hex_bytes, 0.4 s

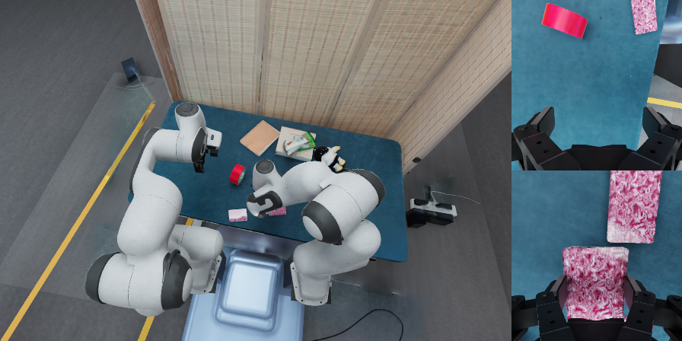R 51 1175 458, 0 100 0, 12 0 -99, 53. L -194 930 523, -1 100 1, -9 1 -100, 85. Camera 1244, 2 89 46, 100 -2 0

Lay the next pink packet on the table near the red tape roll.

64D72F8BE80180F81B938800800800800800800000
